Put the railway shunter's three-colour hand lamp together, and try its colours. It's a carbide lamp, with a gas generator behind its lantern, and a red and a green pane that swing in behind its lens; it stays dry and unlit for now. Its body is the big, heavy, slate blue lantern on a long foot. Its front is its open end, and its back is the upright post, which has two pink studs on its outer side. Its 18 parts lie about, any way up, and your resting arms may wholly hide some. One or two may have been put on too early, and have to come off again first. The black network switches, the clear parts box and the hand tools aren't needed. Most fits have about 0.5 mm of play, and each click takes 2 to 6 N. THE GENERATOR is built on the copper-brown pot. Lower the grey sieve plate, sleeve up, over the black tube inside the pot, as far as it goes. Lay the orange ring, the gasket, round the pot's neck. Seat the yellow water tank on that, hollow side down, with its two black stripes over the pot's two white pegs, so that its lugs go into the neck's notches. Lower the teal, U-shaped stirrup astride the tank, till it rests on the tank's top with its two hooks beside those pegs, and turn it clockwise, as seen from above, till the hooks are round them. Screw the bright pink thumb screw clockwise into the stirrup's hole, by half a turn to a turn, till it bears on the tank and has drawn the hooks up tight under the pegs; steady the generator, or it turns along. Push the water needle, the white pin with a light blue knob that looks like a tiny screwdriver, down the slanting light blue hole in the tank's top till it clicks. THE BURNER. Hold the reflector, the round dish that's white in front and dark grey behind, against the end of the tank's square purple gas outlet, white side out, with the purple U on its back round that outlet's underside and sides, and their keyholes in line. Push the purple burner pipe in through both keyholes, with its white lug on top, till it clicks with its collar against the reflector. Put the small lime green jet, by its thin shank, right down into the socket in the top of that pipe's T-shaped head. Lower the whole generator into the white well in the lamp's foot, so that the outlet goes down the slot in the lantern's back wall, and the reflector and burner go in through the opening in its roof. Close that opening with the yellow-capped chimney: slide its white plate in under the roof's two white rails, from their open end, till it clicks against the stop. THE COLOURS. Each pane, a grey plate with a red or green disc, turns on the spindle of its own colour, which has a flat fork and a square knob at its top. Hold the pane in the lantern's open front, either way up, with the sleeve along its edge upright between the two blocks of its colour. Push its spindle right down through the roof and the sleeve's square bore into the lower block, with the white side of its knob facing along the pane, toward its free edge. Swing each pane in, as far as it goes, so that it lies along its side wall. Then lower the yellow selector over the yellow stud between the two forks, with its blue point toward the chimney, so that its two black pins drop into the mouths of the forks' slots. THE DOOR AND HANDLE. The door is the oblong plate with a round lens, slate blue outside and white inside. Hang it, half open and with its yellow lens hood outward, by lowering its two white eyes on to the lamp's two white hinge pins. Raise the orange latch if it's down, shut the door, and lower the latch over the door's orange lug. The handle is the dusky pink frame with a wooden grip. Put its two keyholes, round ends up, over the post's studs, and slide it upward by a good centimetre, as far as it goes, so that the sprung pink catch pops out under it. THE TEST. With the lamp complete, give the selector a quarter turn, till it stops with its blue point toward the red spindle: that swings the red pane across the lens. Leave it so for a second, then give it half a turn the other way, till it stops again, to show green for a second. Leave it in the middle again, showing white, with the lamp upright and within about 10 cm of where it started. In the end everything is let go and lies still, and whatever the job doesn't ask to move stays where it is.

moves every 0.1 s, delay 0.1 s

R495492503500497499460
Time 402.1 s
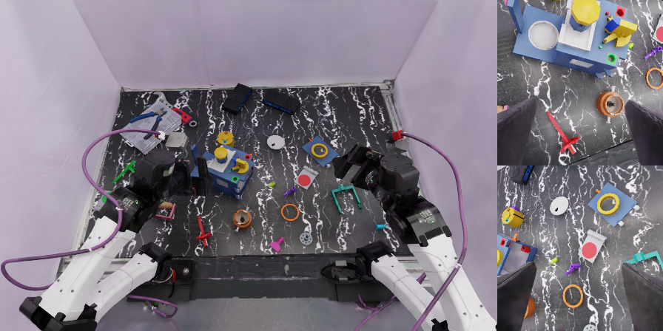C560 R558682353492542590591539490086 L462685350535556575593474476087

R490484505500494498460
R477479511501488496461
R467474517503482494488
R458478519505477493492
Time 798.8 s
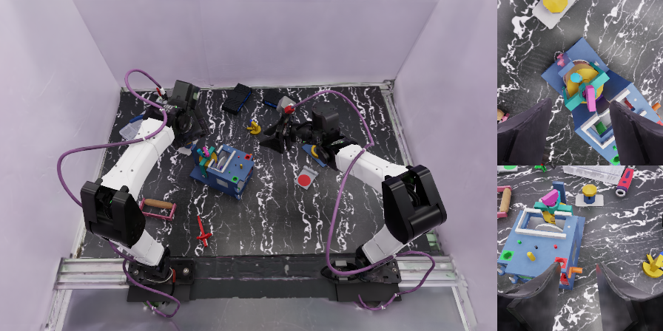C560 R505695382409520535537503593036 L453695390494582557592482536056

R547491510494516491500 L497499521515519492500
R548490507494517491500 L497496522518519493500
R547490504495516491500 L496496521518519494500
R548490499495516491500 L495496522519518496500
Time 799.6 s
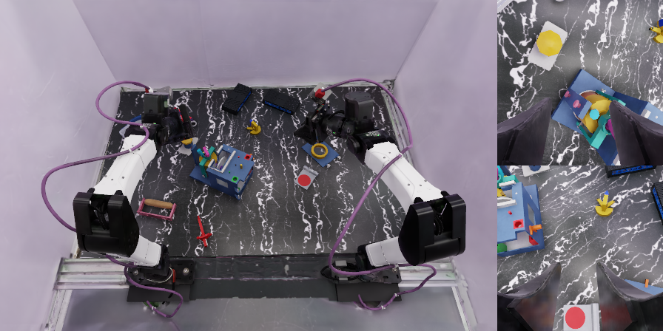C560 R532690386429539559565507575036 L445699398514568572595471509056

R547497486493515491500 L494494519522517501500
R547497482493515491500 L494495517522516502500
R546498479493515491500 L494495517523516504500
R546499477493514491500 L495495516523516504500
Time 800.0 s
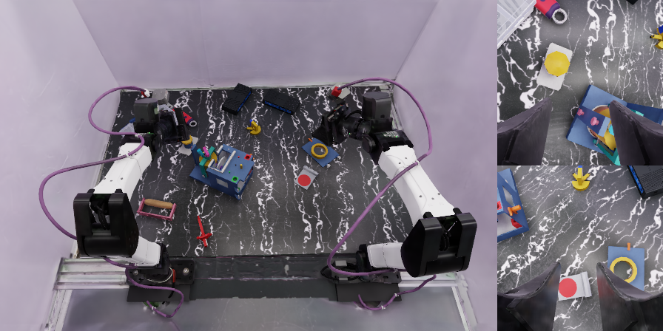C560 R544689384440547565575507565036 L442701401519559578596472497056

R545500473492514491500 L495497516523516505500
R544501471492514491500 L495498516523515506500
R542502469491514491500 L495500515523515507500
R540504465490514491500 L497509514522514508500
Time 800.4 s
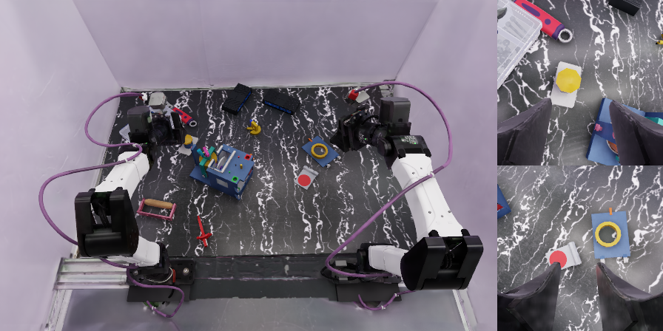C560 R559689376455556569586505551036 L438703405525546585596480483056

R538505463490513491500 L498517514521514508500
R538507461490513491500 L500522513521513509500
R527506470492509493500 L502513510517511506500
R523508470492508494500 L505508509516510505500
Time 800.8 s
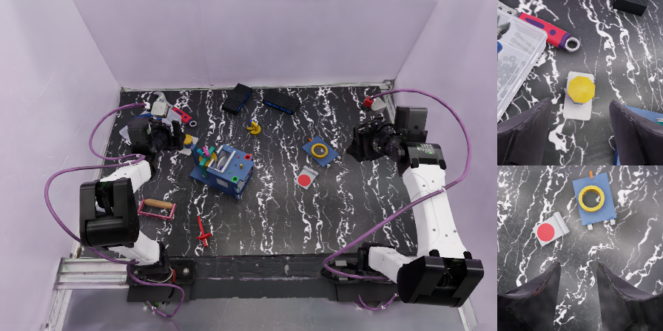C560 R570690366469565570592503538036 L436712407528537588596489474056

R520510470492507494500 L507503509515509504500
R521511470492508494500 L508507508513508504500
R520511471493508494500 L508514504509508503500
R516512474493506495500 L508512502508507502500
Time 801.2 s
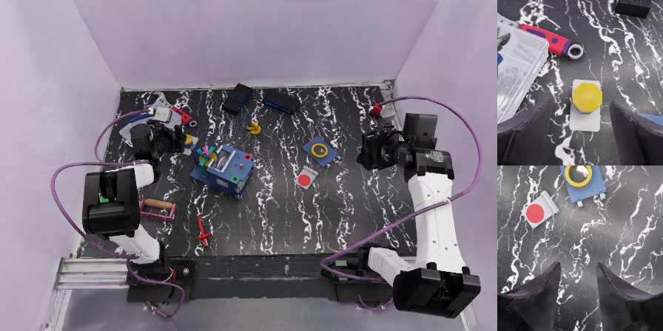C560 R576690359478570568595500530036 L436715410530530591595495470056

R511513480493504497500 L508505501507507501500
R508517483493503498500 L509504500506506501500
R506519485494502498500 L510505500505506501500
R505519486494502498500 L510509499504506501500
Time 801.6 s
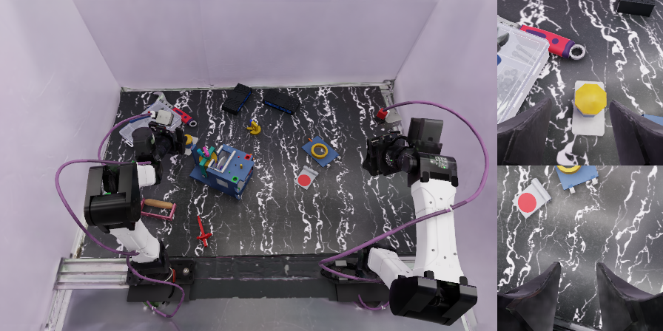C560 R579691355483573567597499526036 L436717411530527591595498469056

R506517486495502498500 L511513497503506501500
R506515488496502498500 L510513497503506500500
R506516488496502498500 L510511497503505500500
R505516488496502498500 L509508498503505500500
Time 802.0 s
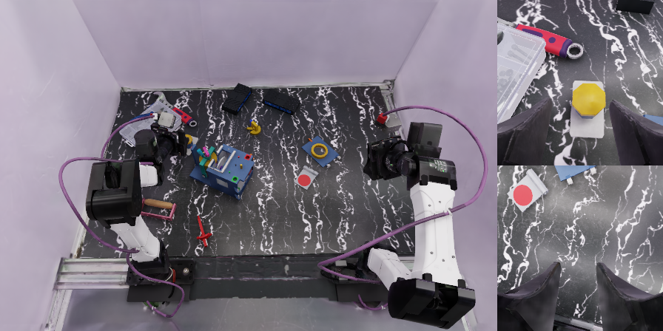C560 R580693352485574565597498524036 L437720411531526591595498468056

R503513490496501499500 L509506497503505500500
R503511492497501499500 L508504497503505500500
R503510493497500499500 L507504496502505500500
R502510494 L507504496502504500500
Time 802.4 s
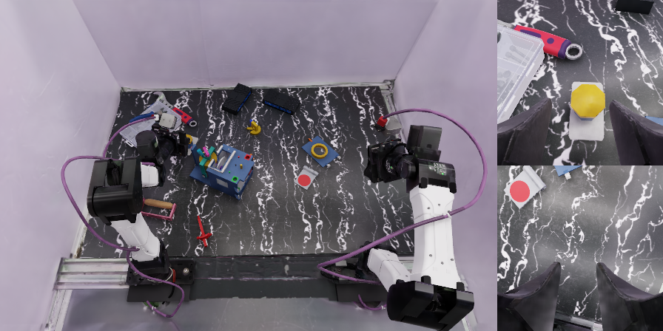C560 R580695351486575565597498523036 L437721412531525592595499468056

R502509494 L507504496501504500500
R501510494 L507504495501504500500
R501508495 L506504496501504500500
R501505496 L505503497501504500500
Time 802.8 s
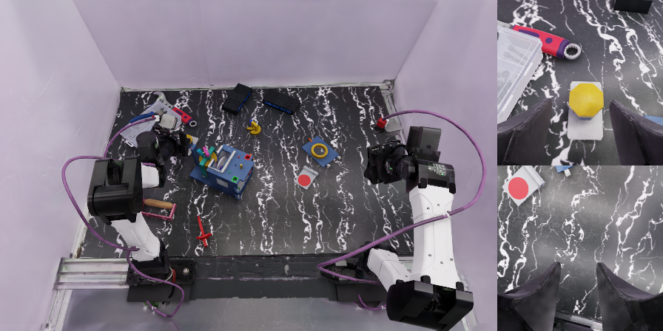C560 R580696350486576564597498523036 L438721411532525591594499467056

R501501498 L504500499501503500500
L502499500
hold
hold
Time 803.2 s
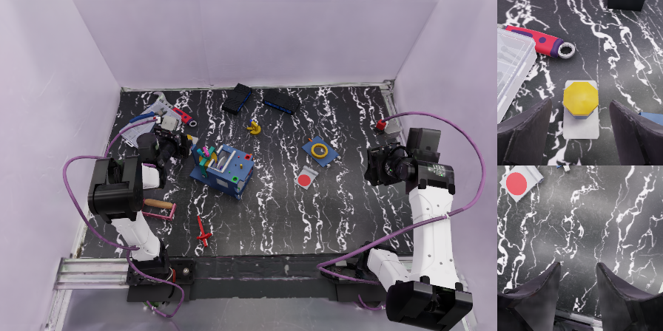C560 R581697350487577563597498523036 L439722410535524591593499464056

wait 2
L500506503
L501511507
L502515509
L503514511
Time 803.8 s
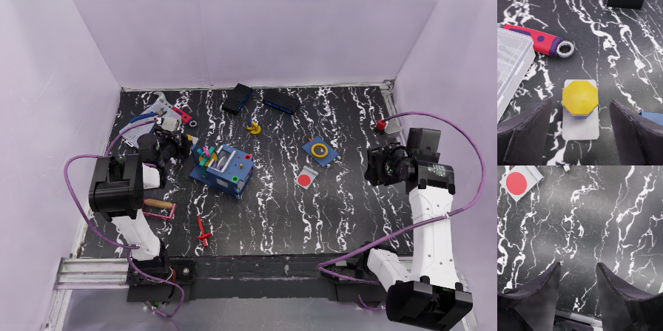C560 R581697349487577563597498523036 L440723410535524590593499464056

L502506513
L500496514504499500500
L499493515505498500500
L499493516505498500500
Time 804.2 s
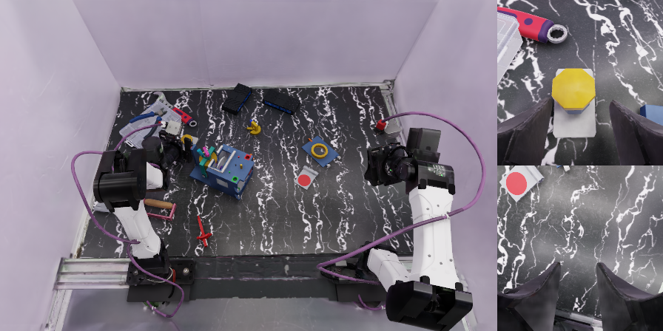C560 R581697349487577563597498523036 L441731410537528589593497463056

L499496516504498500500
L499498515503498500500
L499497514503498500500
L498494513503498500500
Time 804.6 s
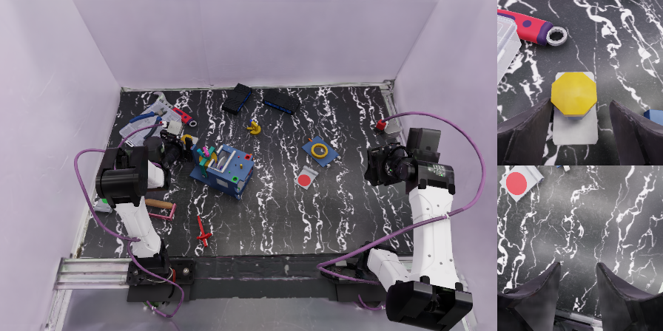C560 R581697349487577563597498523036 L442732412537527589593498462056

L498492512503498500500
L497491511503497500500
L497491510503497500500
L497492510503497500500
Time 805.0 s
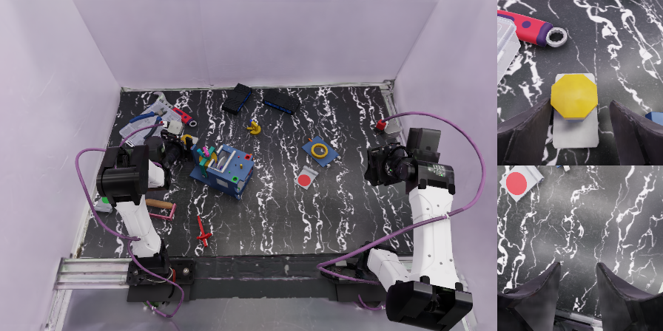C560 R581697349487577563597498523036 L442732413537526589592498462056

L497492510503497500500
L498493509502498500500
L499496505
L499499502
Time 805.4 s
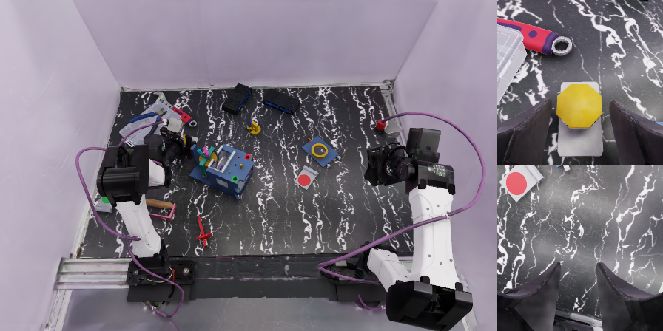C560 R581697349487577563597498523036 L441730415536524590593499463056

hold
L500502499
L500502499
L500502499
L500502499
L500502499
L500502499
L500502499
hold
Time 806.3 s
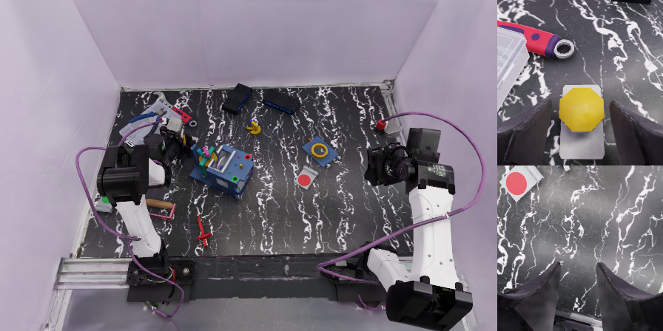C560 R581697349487577563597498523036 L441730416535524591593499464056

L500502499499500500460
L500502499499500500460
L500501499499500500460
L500501499500500500461
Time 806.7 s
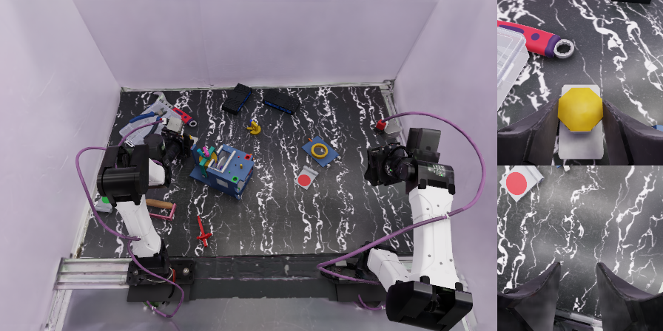C560 R581697349487577563597498523036 L441730416535524591593499464040

L500502499500500500461
L500501499500500500461
L500493499
L500485499
L500477499
L500471499
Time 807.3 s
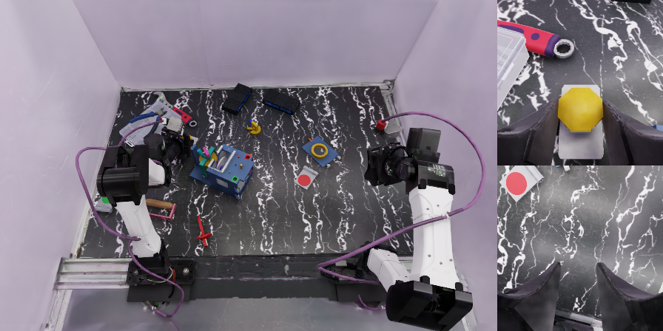C560 R581697349487577563597498523036 L441730416535524591593499464040

L499471501
L499474504504500500490
L499479505505500500490
L499482504505500500490
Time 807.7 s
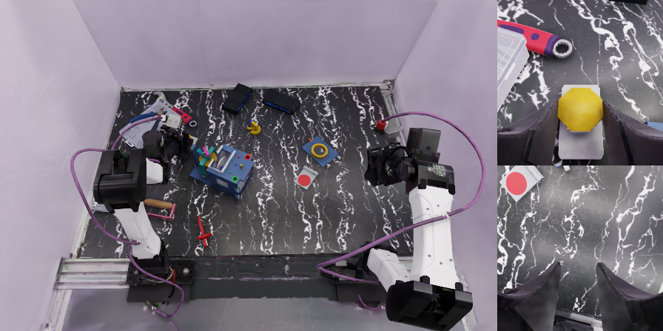C560 R581697349487577563597498523036 L441727414535528589593498464040

L499480505505500500490
L499480505506500500490
L500480505506500501490
L500482505505500501490
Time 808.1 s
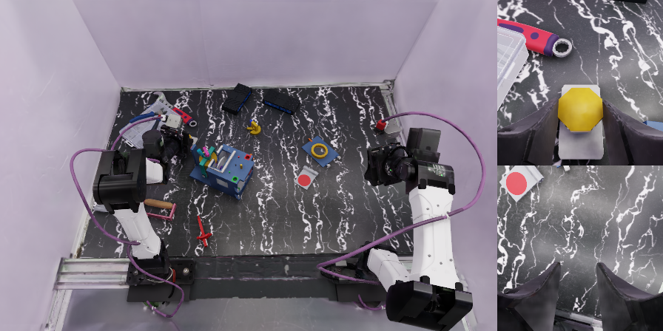C560 R581697349487577563597498523036 L441727414535528589593497464040

L500487504504500501490
L499494503
hold
L499503499
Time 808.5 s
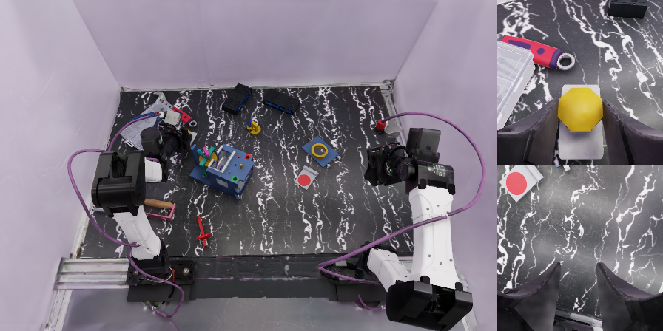C560 R581697349487577563597498523036 L441722416535524590593499464040

L500503499
L500502499
L500503499
L499502499
L500502499
L500503499
L500503499
L500503499
L500503499
L500504499
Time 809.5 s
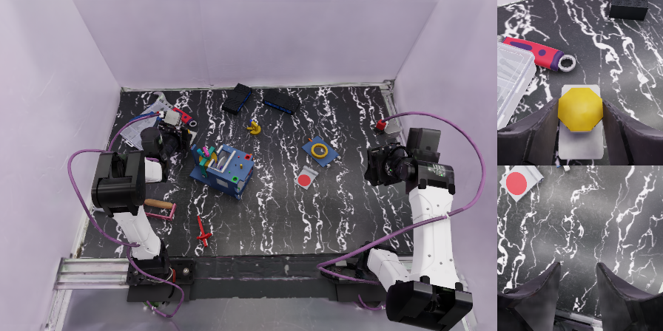C560 R581697350487577563597498523036 L441722416535523591593500464040

L500504498
R495493508502498501500 L500495502
R491486516505497502500 L500487505
R484484528509494503500 L501477509500500500490
R477485537512492505500 L503467513
R472489544515491507500 L504457516
R478489536513494506500 L504465512
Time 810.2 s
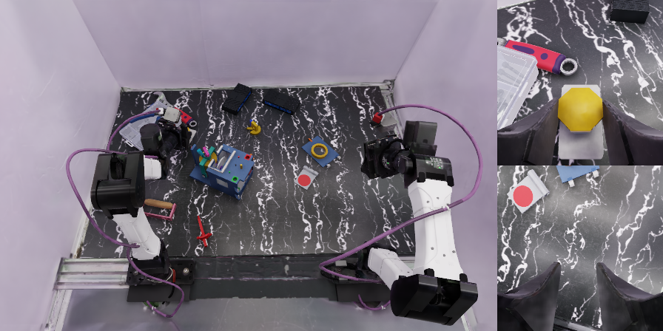C560 R579695355484574565596497527036 L441720417534525591594499465040

R475490536514494507500 L507465511
R471494535514493508500 L510465511498501499490
R465498538515491509500 L514458513497501499490
R462502535515489510500 L518450514
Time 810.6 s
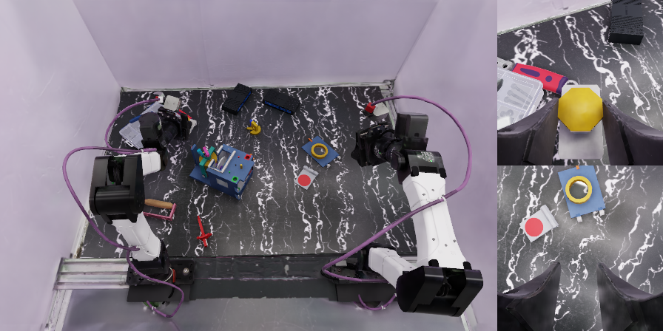C560 R571692367474564573594498535036 L443709422535523591593501464040

R461501533515489510500 L521449512498501499490
R459498531516489510500 L523453509497501499490
R468495524513492508500 L517469505496501498490
R467496520512492509500 L519472502496500498490
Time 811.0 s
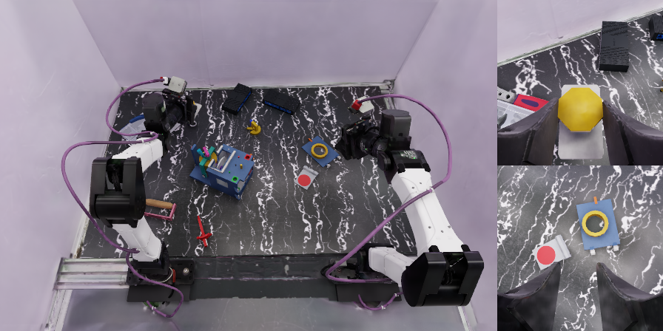C560 R561694376462553576590500545036 L450695427537521590592502461040

R466497517512491510500 L523472501496500498490
R459500517513489511500 L530464503496500498490
R467501512510491509500 L525465503498500497490
R466499509511491509500 L526468501498500497490
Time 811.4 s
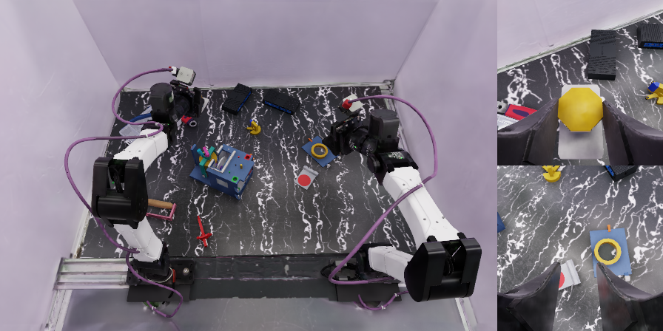C560 R551694381452544576585502552036 L458688429539522589591502459040

R465496506512490509500 L527476499497499498490
R458498504513488510500 L534475498496500498490
R467500503509490509500 L529477499498500498490
R468499500509491509500 L531483497498500497490
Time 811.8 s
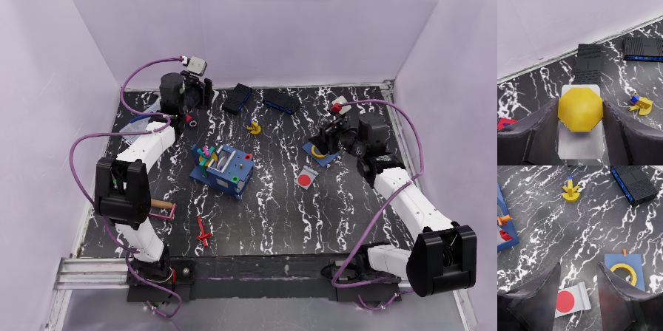C560 R543694383444535575581502559036 L465682429540522589591502458040

R467497497511490510500 L530493496496499498490
R460499492512488511500 L537496494495499498490
R468500493509490509500 L531494496496500498490
R470498490509490510500 L531501492497500498490
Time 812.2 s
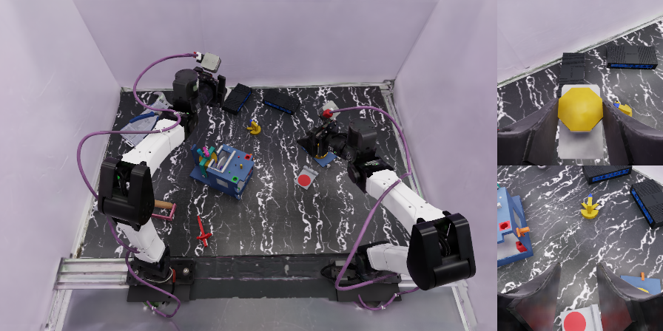C560 R532696383434524571574503568036 L478677427543521588590502455040

R470496487510489511500 L527510488496499498490
R464499481511487511500 L531516484496498498490
R471501483508489509500 L525516486496499498490
R474499480509489509500 L518523481497499498490
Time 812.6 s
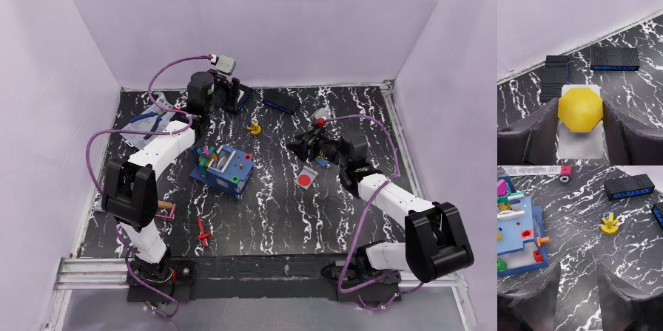C560 R523697380425514565566503575036 L488678423545522586589502454040

R475498477510489510500 L507525479499498498490
R471502470510487511500 L504529473499497498490
R477503475507489509500 L503513478501498497490
R484501479507492508500 L502499477504499495490
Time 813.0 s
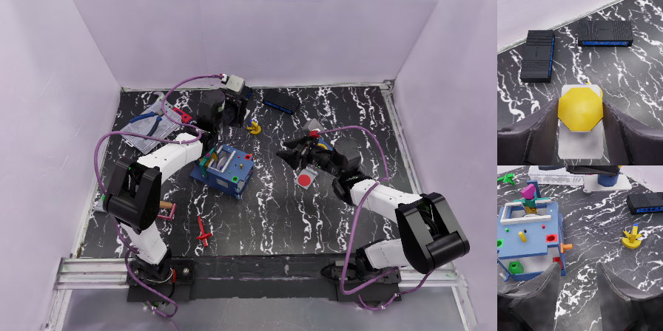C560 R515700375418506557557502582036 L492693415544530584588502453040

R491498484507495508500 L496491480507498494490
R492502483506495507500 L491496478506498494490
R493506483504495505500 L493500479504498495490
R494503486503496504500 L497497485504499495490
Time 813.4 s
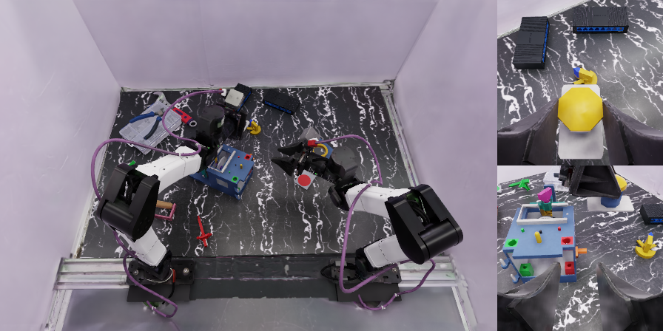C560 R512701371415499553553501585036 L491697408545528585588502453040

R496499488503497504500 L497496488503499495490
R497499490502498503500 L497494490503499495490
R499501491 L497492491503499495490
R499503492 L497492492503499496490
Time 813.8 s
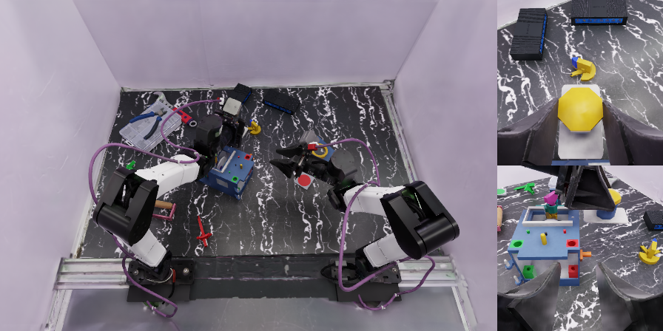C560 R510701370414495551551499586036 L489700404545527585588502453040

R500504492 L498493493502499496490
R500504492 L498495493502499496490
R499504493 L498496492502499496490
R499501496 L498497493502499496490
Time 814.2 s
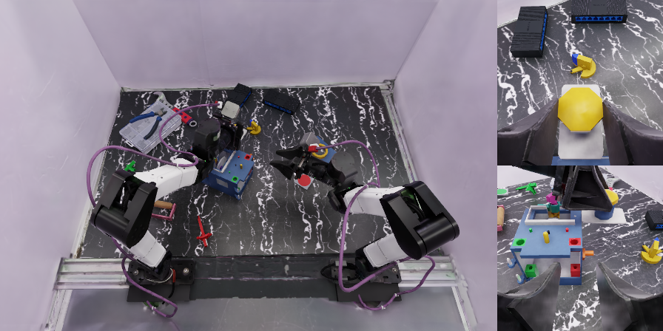C560 R510701369414495550551500586036 L488700403545526586588502453040

L499496493501499497490
L499497494
L499498494
L499498494
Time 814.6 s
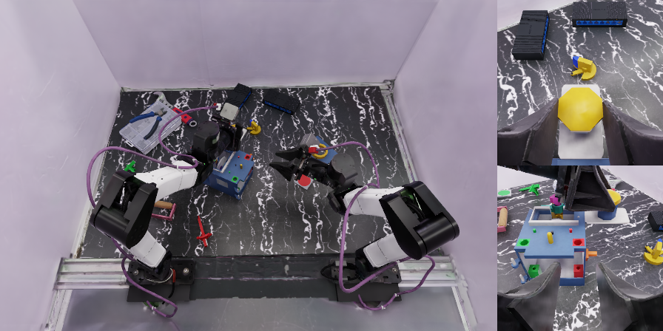C560 R510701368414494550550500587036 L488700403545523586589502454040

L499498494
L499498494
L500498494
L500500496
